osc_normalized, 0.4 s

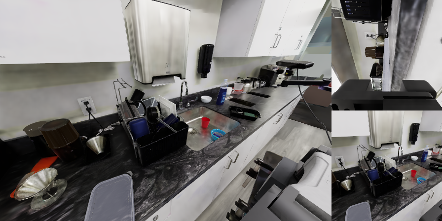R 199 527 161, 98 20 -1, -1 -3 -100, 14. Camera 84 463 620, 75 -47 -47, -53 -84 -1

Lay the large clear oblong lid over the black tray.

[0.007, -0.026, 0.245, -0.005, -0.001, 0.003, 1.00]
